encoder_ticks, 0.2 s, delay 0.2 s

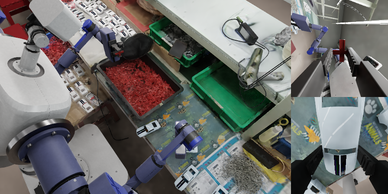R joints -44 84 93 -119 2 118 39, 429 -361 53, 13 -7 -99, -67 -75 -3, 51. L joints 23 108 -96 -89 -92 92 -31, 404 97 341, -9 -94 33, 11 32 94, 24. Camera 111 -485 1023, 31 40 -86, 80 -61 1
1545,3007,3112,693,2072,3387,2493,51,2311,3274,956,1038,1003,3093,1699,24

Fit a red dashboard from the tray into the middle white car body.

1593,3012,3037,712,2235,3276,2316,40,2311,3274,956,1038,1003,3093,1699,16
